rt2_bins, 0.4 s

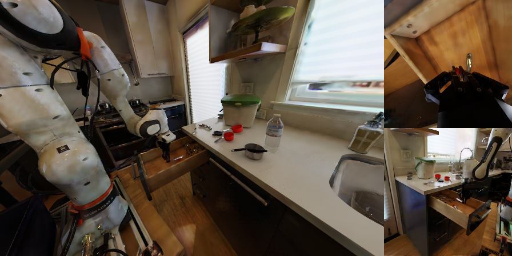R 346 47 -86, 0 0 -100, 67 74 0, 18. Camera 73 -478 380, 64 65 -41, 68 -73 -9

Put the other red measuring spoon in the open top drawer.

0 127 128 113 129 129 129 255
